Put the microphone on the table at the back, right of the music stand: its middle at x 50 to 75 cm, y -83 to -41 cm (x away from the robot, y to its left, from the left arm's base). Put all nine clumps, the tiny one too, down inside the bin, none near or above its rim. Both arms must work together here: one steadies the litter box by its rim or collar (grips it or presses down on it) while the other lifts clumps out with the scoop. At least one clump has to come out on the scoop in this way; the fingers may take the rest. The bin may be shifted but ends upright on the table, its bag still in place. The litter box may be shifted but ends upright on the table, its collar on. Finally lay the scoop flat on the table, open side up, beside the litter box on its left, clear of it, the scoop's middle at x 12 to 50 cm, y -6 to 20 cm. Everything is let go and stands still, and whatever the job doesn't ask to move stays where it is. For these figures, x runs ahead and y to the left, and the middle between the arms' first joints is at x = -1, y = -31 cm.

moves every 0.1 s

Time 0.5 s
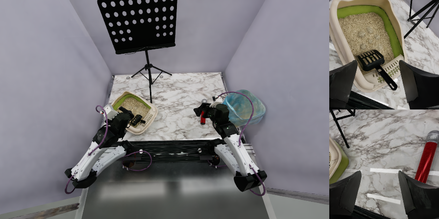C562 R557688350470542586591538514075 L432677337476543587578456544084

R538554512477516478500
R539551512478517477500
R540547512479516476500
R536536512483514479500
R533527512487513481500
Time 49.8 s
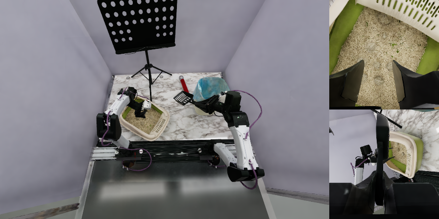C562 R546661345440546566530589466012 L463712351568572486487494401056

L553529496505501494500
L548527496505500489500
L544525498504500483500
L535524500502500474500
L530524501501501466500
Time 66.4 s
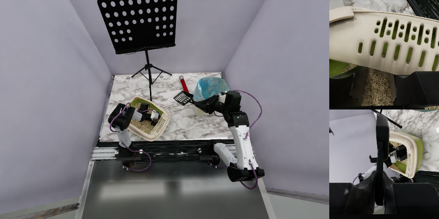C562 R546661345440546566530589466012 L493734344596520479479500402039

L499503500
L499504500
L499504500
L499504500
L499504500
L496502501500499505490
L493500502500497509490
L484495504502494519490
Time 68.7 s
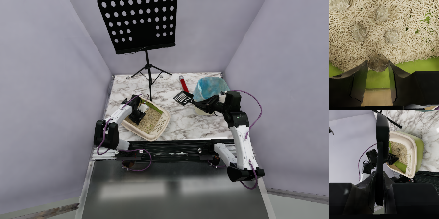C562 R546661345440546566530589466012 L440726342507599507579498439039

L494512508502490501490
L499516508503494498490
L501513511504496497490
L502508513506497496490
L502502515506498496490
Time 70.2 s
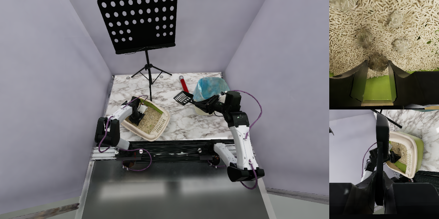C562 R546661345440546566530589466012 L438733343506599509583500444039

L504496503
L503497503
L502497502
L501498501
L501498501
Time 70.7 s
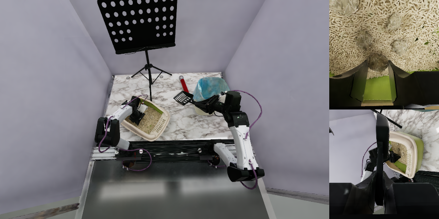C562 R546661345440546566530589466012 L439732344507599509583499444039

hold
hold
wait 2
L500500499500500500516
L500500499500500500516
L499500499500500500516
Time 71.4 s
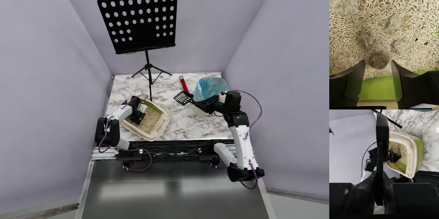C562 R546661345440546566530589466012 L439732345507599510583500444052

hold
hold
hold
hold
hold
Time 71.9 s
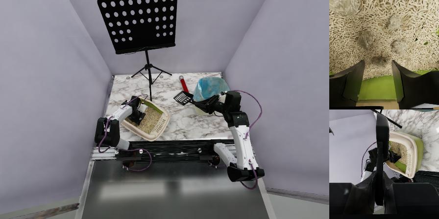C562 R546661345440546566530589466012 L439732345507599510583500444054

hold
L500494500
L499486501
R492501497499499500490 L499466504500499500500
R485502494499498499490 L498448507
R467506488498497498490 L497434508500498500500
R453509484497497496490 L495429504498497500500
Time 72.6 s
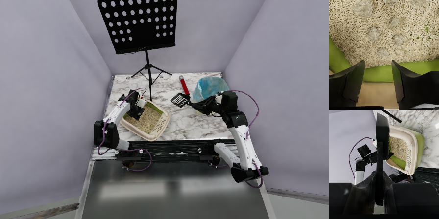C562 R542662343437547562533588466012 L439719349508599514583501445054

R444512483496498495490 L490436502494497501500
R443512486496501495490 L486445501492497502500
R444511492497505495490 L478463507489498503500
R442513497497507494490 L472479515487499503500
R439510497498507494490 L466494524486501504500
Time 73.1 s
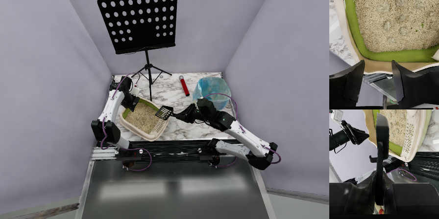C562 R513670328433559546548581466012 L433694358506599515587502451054

R438502496500506496490 L462501531487502504500
R439496496500505498490 L468510527489504503500
R440496495500504499490 L473516522491504503500
R445499498498503496490 L484525510492505503500
R449505500496502493490 L491530504493504503500
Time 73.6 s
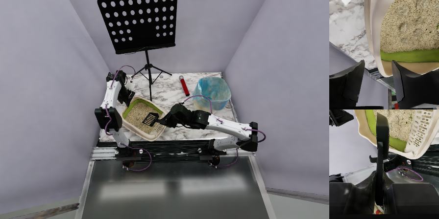C562 R488674323437567540556574464012 L424697368505600506587499450054

R458512505493501487490 L494531501495504503500
R468520507490500482490 L494534500495503503500
R478527507488499477490 L494529501496502503500
R485532505486498474490 L494524503497502503500
R492532503486498475490 L494519503497502503500
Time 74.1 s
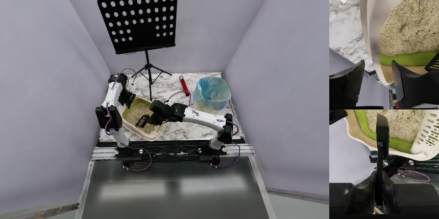C562 R471680327450581530569558457012 L424703368505600504586498449054

R499530501487498476490 L495516501497502503500
R507524499490498481490 L495515500496502503500
R510518497492498484490 L495514499496502503500
R513512496495498489490 L495514498496502503500
R512507496497499492490 L495514498496502503500
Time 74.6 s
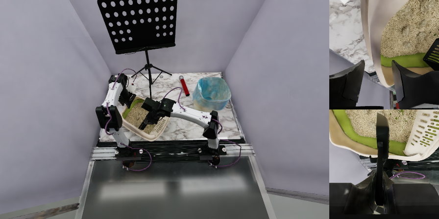C562 R468686328463590521577543453012 L424705368504600504586498449054

R511505497498499493490 L495512498496501503500
R510505498499499494490 L497508500497501502500
R508504499499499495490 L498503501
R508505499499499495490
R507504499499499496490 L500498500
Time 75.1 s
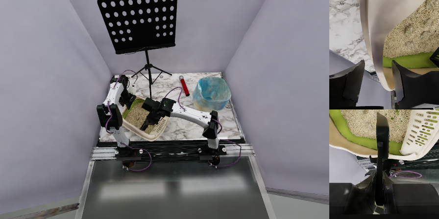C562 R470687327466592519579539452012 L423708368502600500585498448054

R505503500500499497490 L501498500
R503502500 L501498500
L501498500
hold
hold
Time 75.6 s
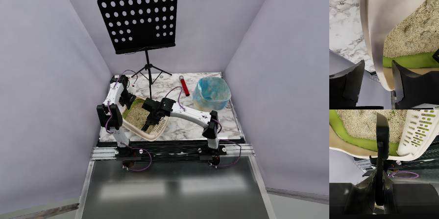C562 R471687327468593519580537453012 L423708368502600500585498448054

hold
hold
hold
hold
L500498501
L499498501
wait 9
L500499500501500500460
L500499500501500500460
L500500500501500500460
L500499499500500500482
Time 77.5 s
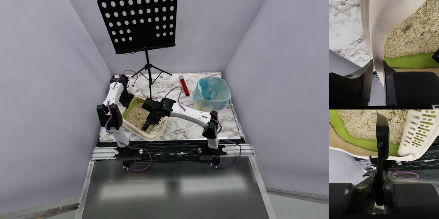C562 R471687327467593519580538453012 L423708368502600501585499448018

L500499499500500500482
L500499498500500500482
R500503500
R500505500
R500513500
R501521500
R502525499
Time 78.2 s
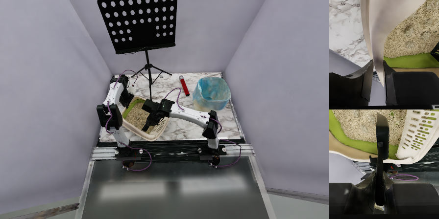C562 R471691327468593519580537453012 L423708368502600501585499448018

R501522500
R500517501501500504490
R499513501502500506490
R504513499506500511490
R508517496509500516490
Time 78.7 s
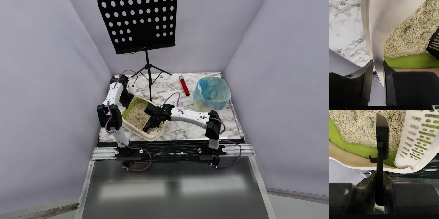C562 R471701327463591521578542454012 L423708368502600501586499448018

R508521496512500519490
R503522500514500521490
R489520507512500518490
R479516510510500514490
R469508513507499509490
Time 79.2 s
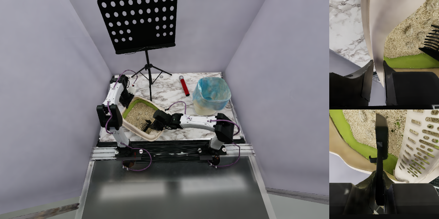C562 R471707328445577532565564459012 L423708368502600501586499448018

R464506515505499504490
R461503517503499502490
R461502518503499501490
R465504519503499502490
R468505519503499502490
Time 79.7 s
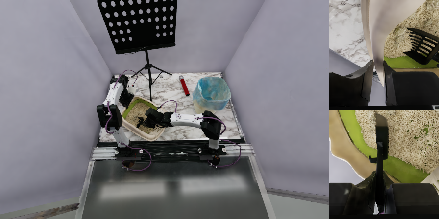C562 R456709334441573535562568462012 L423708368502600501586499448018

R472505520503498502490
R475504520502498501490
R481504521502498501490
R485503520
R490503517501498501490
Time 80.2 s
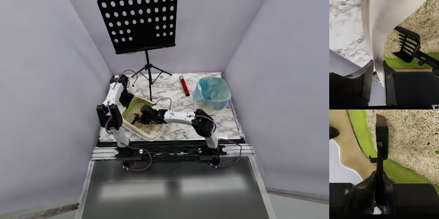C562 R447710342439570537560571463012 L423707368502600501586499448018

R493502516
R496502511501498501490
R497501508502498502490
R499500505504499505490 L502500498
R500498504505499507490 L502500498
